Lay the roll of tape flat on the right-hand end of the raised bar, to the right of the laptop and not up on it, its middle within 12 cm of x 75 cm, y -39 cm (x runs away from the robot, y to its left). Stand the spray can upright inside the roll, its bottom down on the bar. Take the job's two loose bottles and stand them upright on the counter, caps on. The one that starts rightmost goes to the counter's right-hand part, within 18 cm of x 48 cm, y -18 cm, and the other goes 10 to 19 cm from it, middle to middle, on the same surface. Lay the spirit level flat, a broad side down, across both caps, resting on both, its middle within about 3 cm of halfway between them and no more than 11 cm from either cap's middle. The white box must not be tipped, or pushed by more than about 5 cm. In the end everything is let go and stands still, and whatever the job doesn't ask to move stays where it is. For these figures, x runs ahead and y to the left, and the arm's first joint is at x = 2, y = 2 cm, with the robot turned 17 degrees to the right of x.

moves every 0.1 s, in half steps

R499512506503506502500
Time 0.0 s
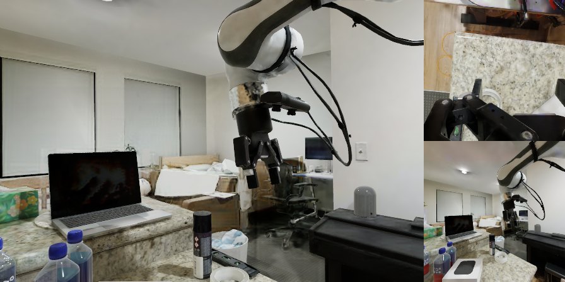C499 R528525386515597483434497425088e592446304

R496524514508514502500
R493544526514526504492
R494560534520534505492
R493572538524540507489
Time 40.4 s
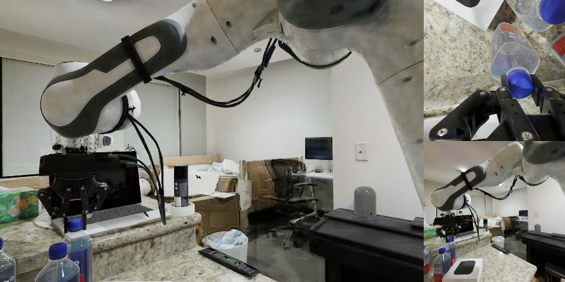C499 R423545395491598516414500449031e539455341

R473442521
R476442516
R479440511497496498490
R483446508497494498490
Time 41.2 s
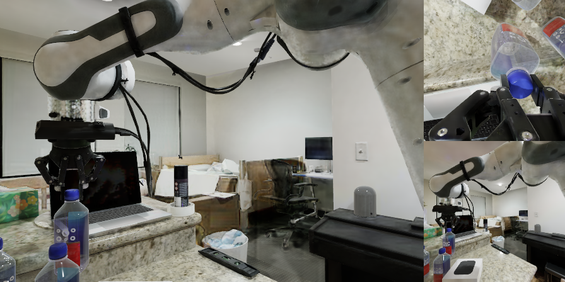C499 R420530398490598517414500449031e538455341

R496502502495496497490
R496502502495496497490
R496502502497496498490
R493502503
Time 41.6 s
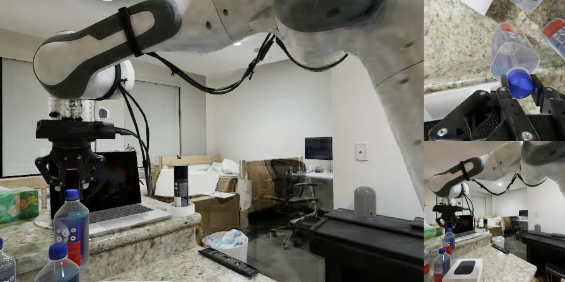C499 R420530398491598516414500449031e538455341

R495502501
hold
hold
hold
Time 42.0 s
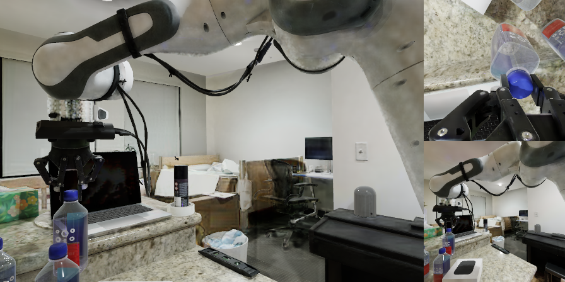C499 R419531398491598515415500448031e537456342

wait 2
R517482506
R533464511
R558452521
R577446528
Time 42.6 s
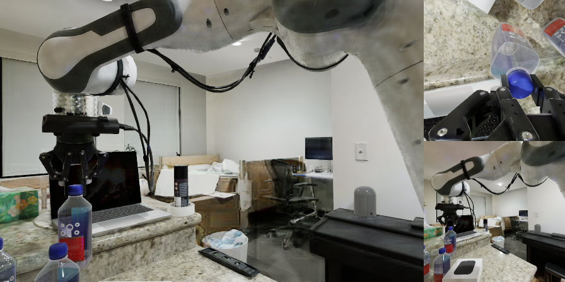C499 R422527400491599515415500448031e539455341

R586450529
R595480532
R599508534
R598528536
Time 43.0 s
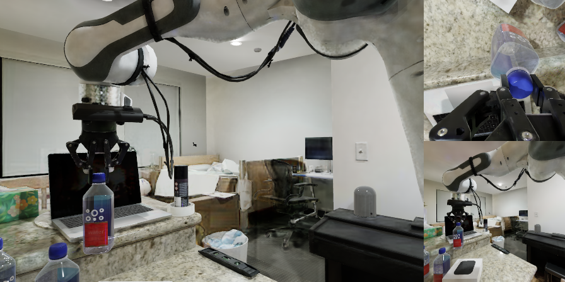C499 R432522405492599514415500448031e544452340

R592542537
R587550538
R585552537
R583552536
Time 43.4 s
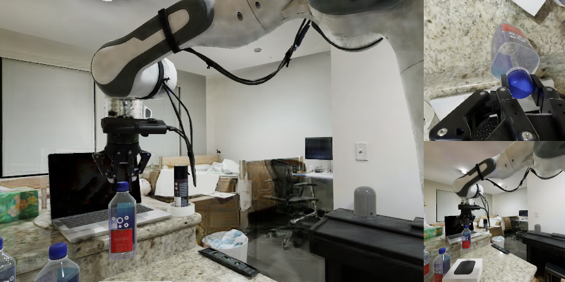C499 R443528413493599513415501448031e549450339

R583552536
R584550535
R584550535
R584548535
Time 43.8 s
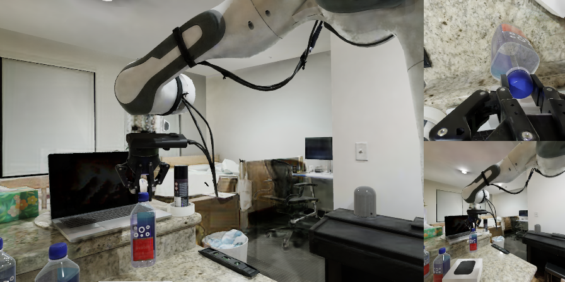C499 R454536420493599513415501448031e552448338

R578546533504498505490
R558532521504498505490
R547530515
R540528508504500505490
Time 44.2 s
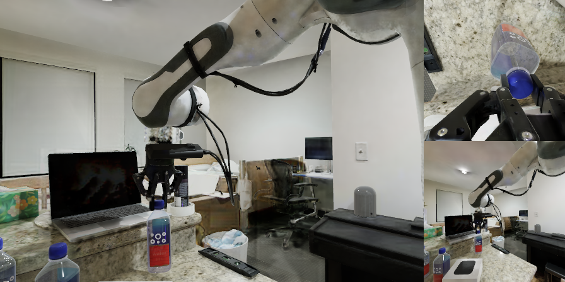C499 R463543425493599513415501448031e554448339

R535530507
R534528506
R529522506
R522520502
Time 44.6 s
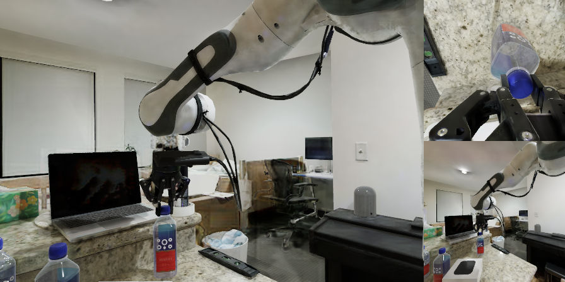C499 R467547427493599513415500448031e555448339

R515518498
R511520497
R509520496
R508522498
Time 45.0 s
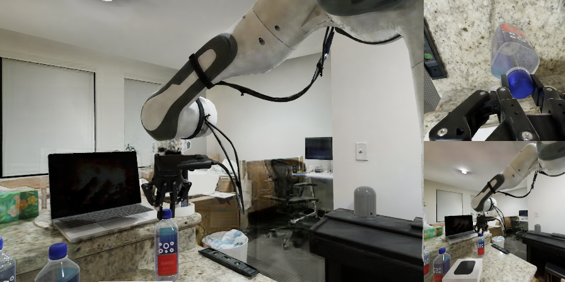C499 R468549427492599513415500448031e555448339

R505518499
R505514499
R504510500
R504508500
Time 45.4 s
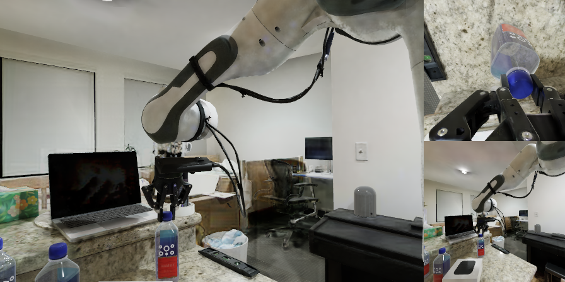C499 R468551427492599513415500448031e555448339

R503506502
R503506502
R504504500
R505502499
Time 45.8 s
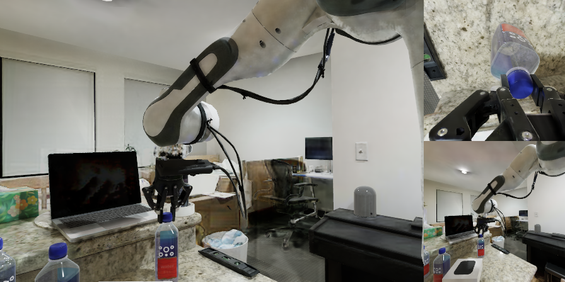C499 R468552428491599514415500448031e555448339

R505498496
R505500496
R505500496
R502500497
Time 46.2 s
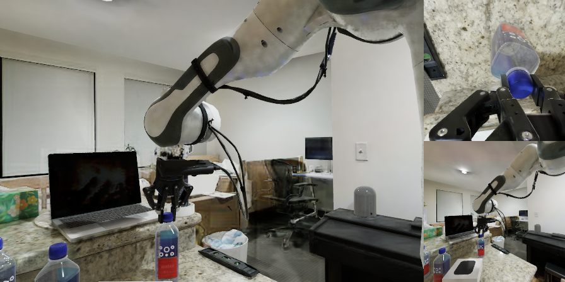C499 R468552427490598515415499448031e556448339

R502500497
hold
hold
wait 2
R502500501501500498530
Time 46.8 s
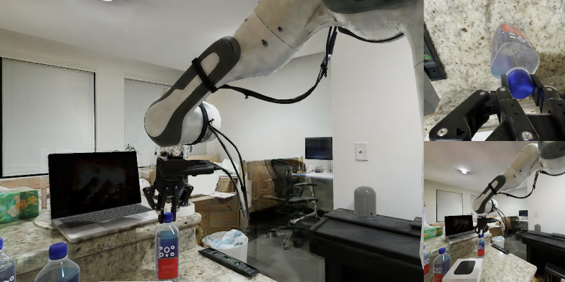C499 R468552427490598515415499448031e556447339

R502500501501500498530
R502500501501500498530
R499498502500500500521
R499496502500500500513
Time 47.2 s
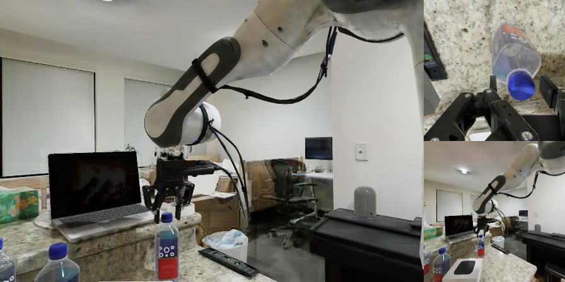C499 R469552427491598515415500447058e556447339

hold
hold
hold
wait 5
R499480502
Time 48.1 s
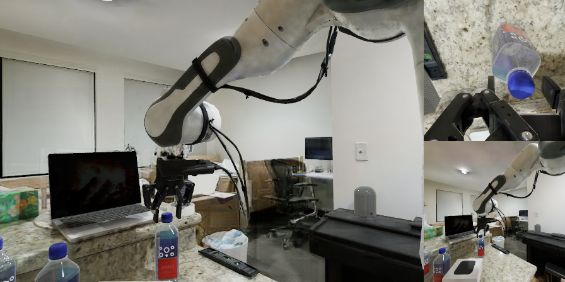C499 R469551427491598515415500447060e556447338

R499462502
R494440491
R486426480
R469438455
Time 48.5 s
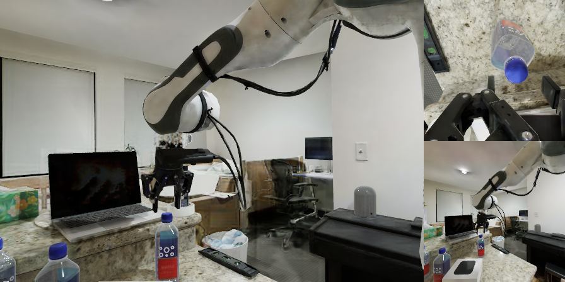C499 R468543427491598516415501447060e557447336

R453456434
R448476428
R443492424
R443498424
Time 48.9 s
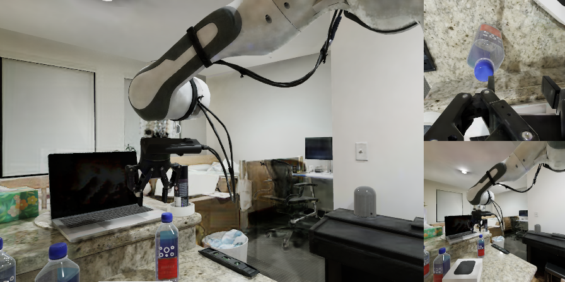C499 R461538418490598515416500446060e558446333

R442502425
R442500425
R441500424
R442500425
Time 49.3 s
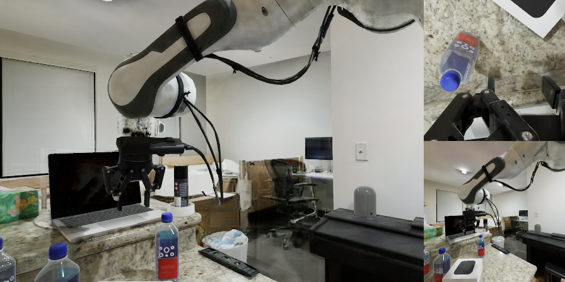C499 R451538405490598515416500446060e556446331

R440500426
R439502428
R438504429
R435506430
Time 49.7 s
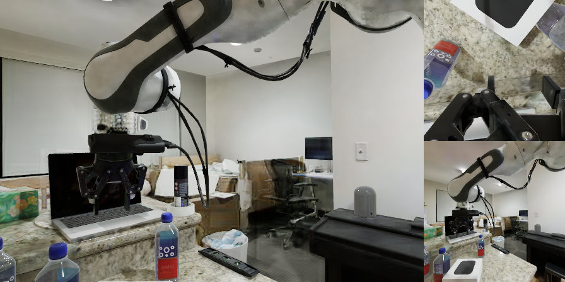C499 R443537393490598515416500446060e555446330

R433508429
R432508431
R449508453
R453510458
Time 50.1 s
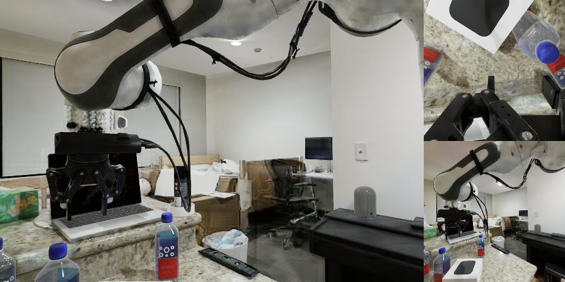C499 R435537383490598515416500446060e552447330

R459510463499506497500
R459510463
R459510463
R463510468
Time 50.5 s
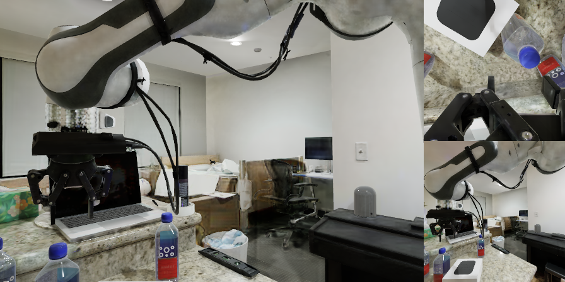C499 R431537378490598516416500446060e550447330

R470510477
R477516484
R481522489
R483526490
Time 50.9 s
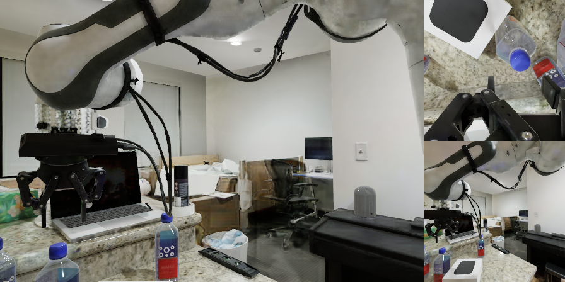C499 R429538375491598516416501446060e548448331

R483526490
R481526489
R482522491
R484518492
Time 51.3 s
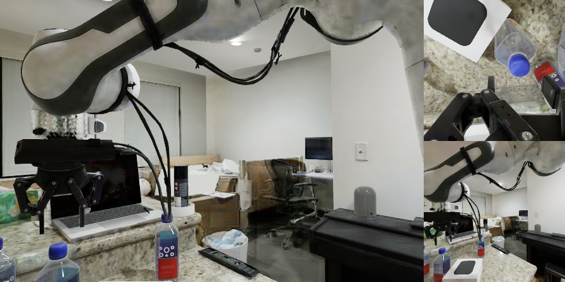C499 R428540374492598515415501447060e547449331

R483514494
R484510495
R483510497
R483510497
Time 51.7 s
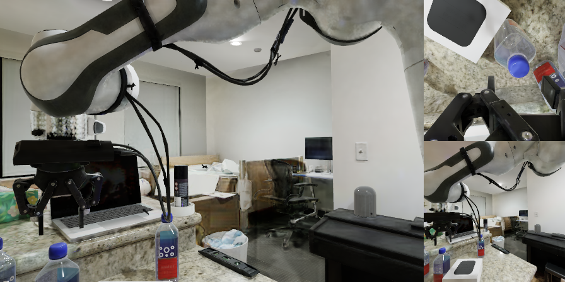C499 R428540374492598515415501447060e546449331

R483510497
R488508497
R493504500
hold
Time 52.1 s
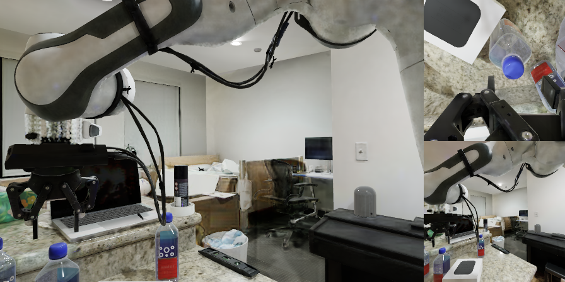C499 R426542373492598515415501448060e545450332

hold
R502498504
hold
hold
hold
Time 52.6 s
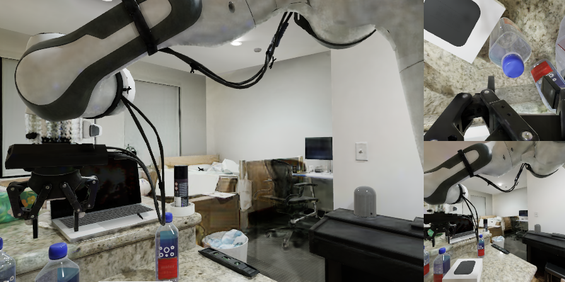C499 R426542374491598515415501448060e545450332

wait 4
R504520498
R505542496
R508554495
R508560495498498499500
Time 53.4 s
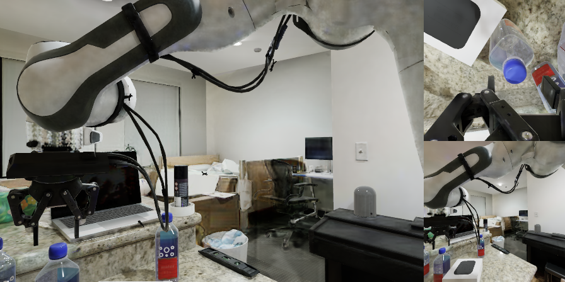C499 R426546374491598515415501447060e544450332

R507548497
R504534498
R503518499
R503510499
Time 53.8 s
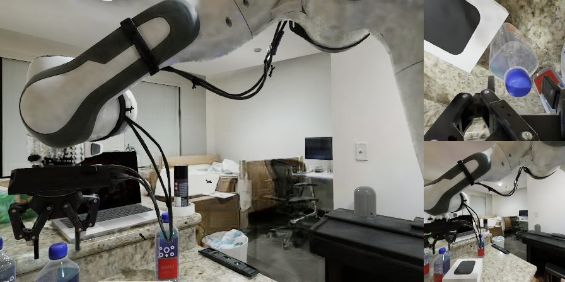C499 R427551373491599515415501447060e543451333

R503506499
R503506499
R503506499
R503506499
R503504499500502500460
R503502499500502500460
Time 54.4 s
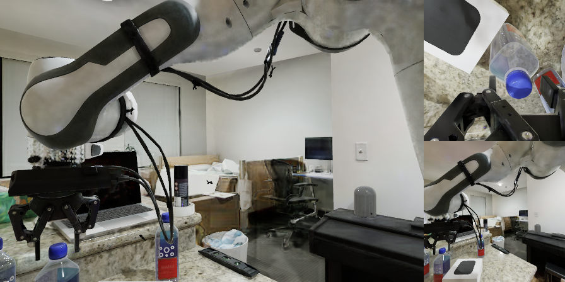C499 R427551373491599515415501447052e543451333

R500502500500502500460
R500500500500500500460
R500500500500500500462
R500500500500500500470
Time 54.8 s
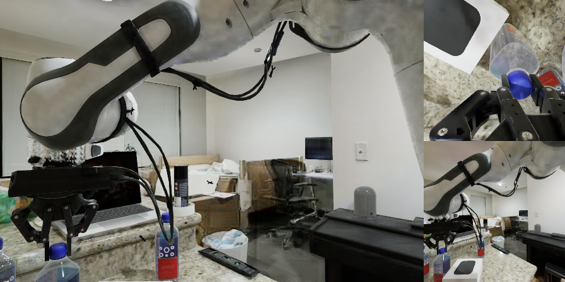C499 R427551373491599515415500447030e543450333

R500500500500500500470
R500500500500500500470
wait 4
R500480500
R500460500
R500436500
R503418499
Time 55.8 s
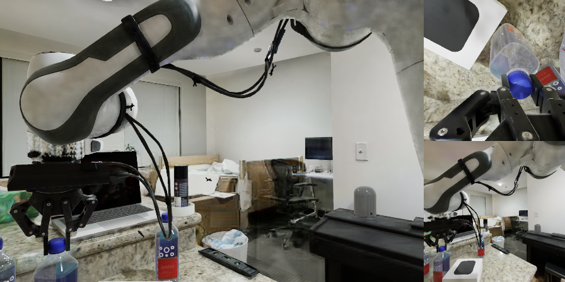C499 R426548374490598516415500447030e544450333

R508410495
R509410494
R507412488495498497490
R507414488495496497490
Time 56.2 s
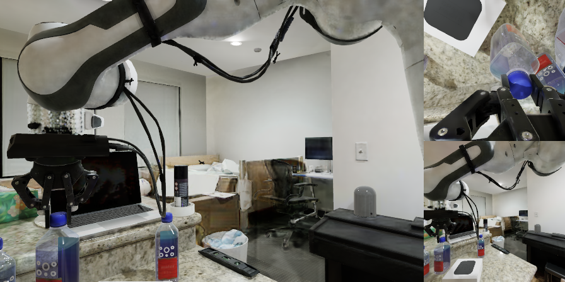C499 R426536375490598518414500449030e547449331

R506420487493496496490
R506426487493496496490
R506448487493494496490
R506470487493494496490
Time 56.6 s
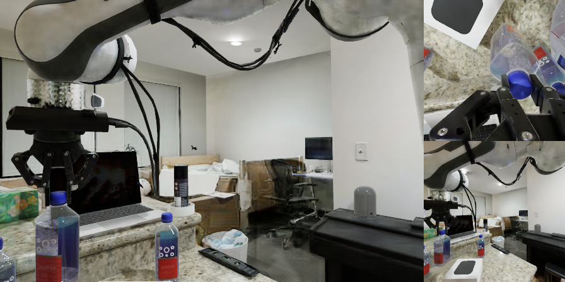C499 R426527375490598518414500450030e548448329

R506484487493494496490
R507492485493494496490
R507492485493494496490
R507492485493494496490
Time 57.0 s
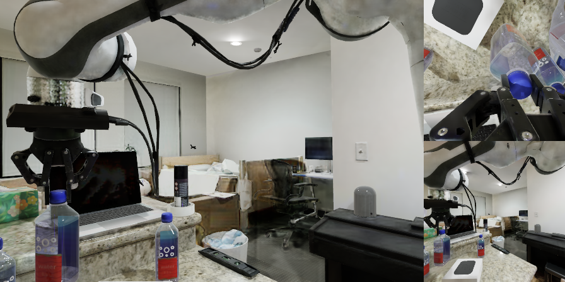C499 R426526375490598517414500449030e548448329

R506490490493496496490
R503492495
R501494498
hold
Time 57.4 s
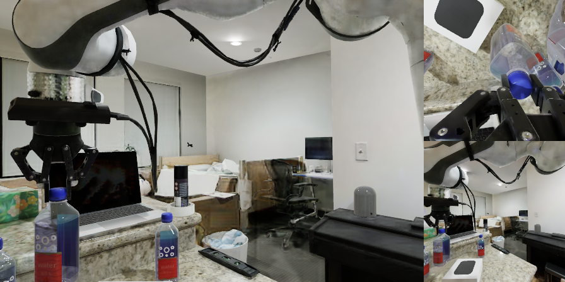C499 R427525373491599515415500448030e548448329

hold
hold
hold
hold
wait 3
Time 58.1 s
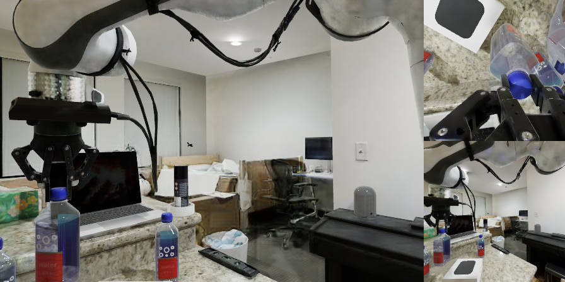C499 R427525373492599514415500448030e548448330

hold
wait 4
R518500509
R541502518502498501490
R568502530
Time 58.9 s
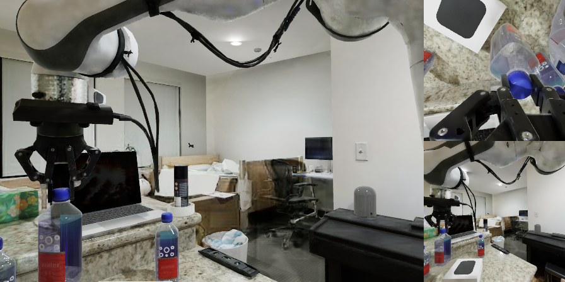C499 R428525374492599514415500448030e548448330

R591502534502496501490
R600500535502496504490
R605500535504496505490
R608502535504496505490
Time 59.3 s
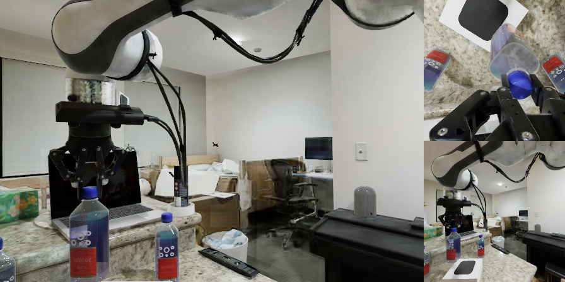C499 R439526380493599513416501446030e555446327

R609502533504496505490
R609504533504496505490
R609504533504496505490
R606504534504496505490
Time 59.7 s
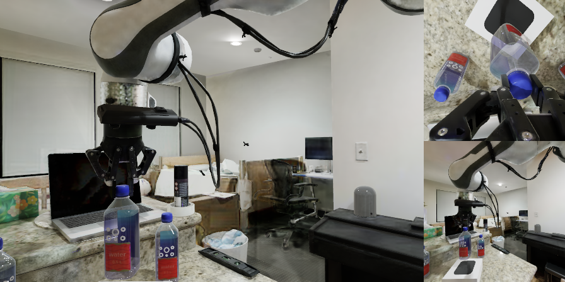C499 R454526387493599512417501445030e564443322

R606504534504496505490
R606504534504496505490
R604504533504496505490
R604504533503494507490
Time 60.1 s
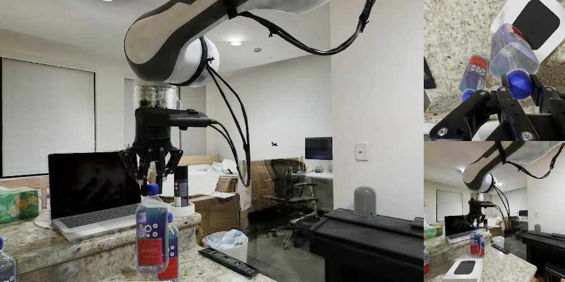C499 R468526393493599512418502443030e571443317

R602504532503494507490
R601504531503496507490
R599512530505496508490
R596518530505496508490
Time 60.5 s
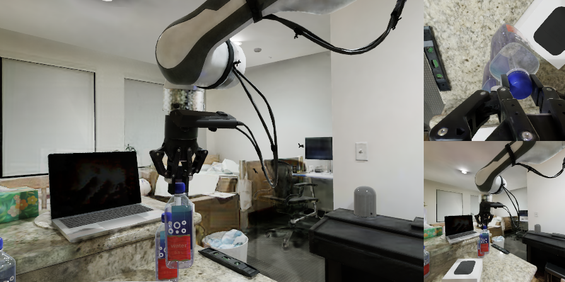C499 R482527399493599512419501442030e577443313

R593522528503496507490
R580542523504496505490
R569560518504496505490
R554568512504496505490
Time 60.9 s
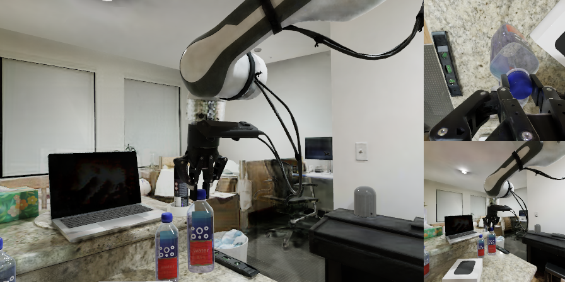C499 R493533403492599512420501441030e581443311

R538572507504498505490
R526566504504498505490
R516558500504498505490
R511552502504498505490
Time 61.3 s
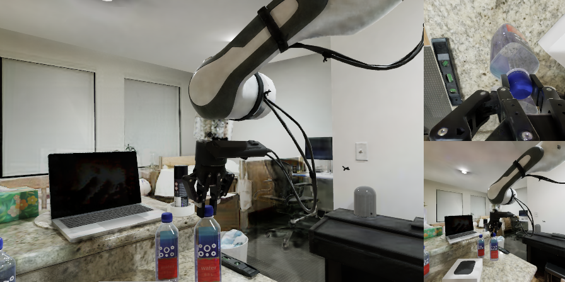C499 R496542403491599512420500440030e581443312

R507544504
R507538504
R506532506
R506528506
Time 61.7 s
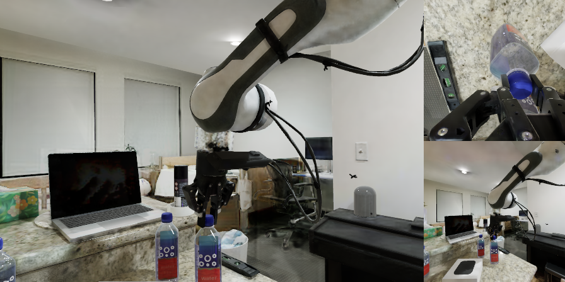C499 R496547403491599512420500440030e580443313

R506526506
R507524504
R507524504
R507518504
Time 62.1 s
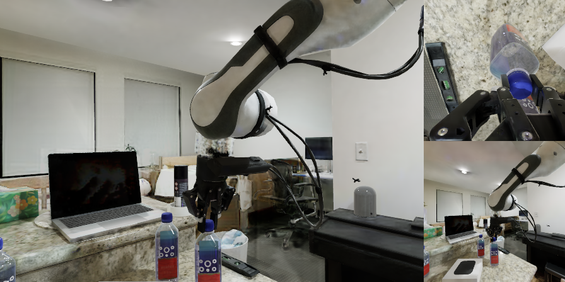C499 R496550403491599512420500440030e579443314

R505512503
R505508503
R504506505
R505506503
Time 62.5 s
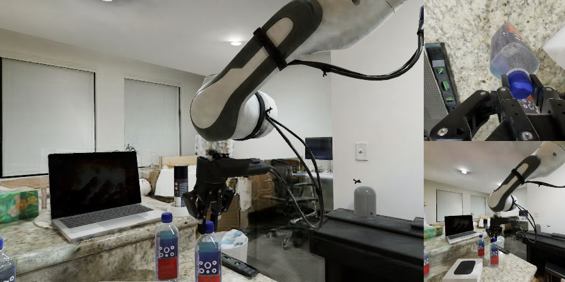C499 R496551403491599512420500440030e579443314

R505506503
R506504501
R504502500
hold
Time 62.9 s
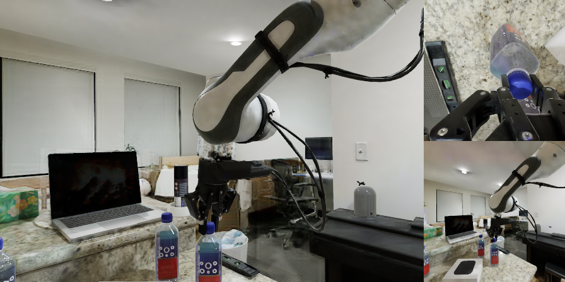C499 R497551404490599513420500440030e579443314

R503500495
R501500494
R500500496
R502500497
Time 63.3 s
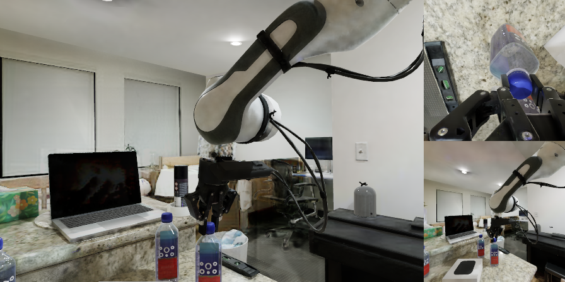C499 R497551404489598514420499439030e580443314

hold
hold
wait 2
R501500503501500498530
R502500501500502500530
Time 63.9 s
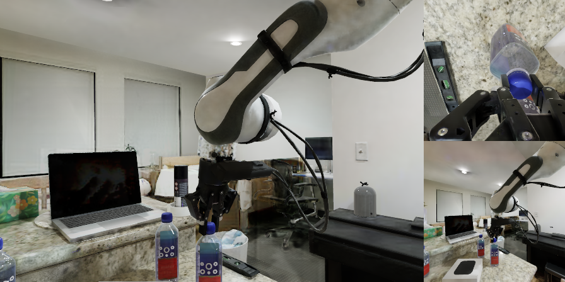C499 R497551404489598514421500439034e580443314

R500500500500502500530
R499498502500502500523
R497496501500502500514
R497496501500502500505
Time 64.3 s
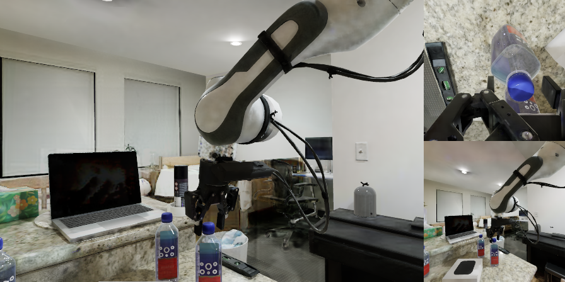C499 R497552404490599514421500439061e580443314

R497496501
R497496501
R497496501
R497498501
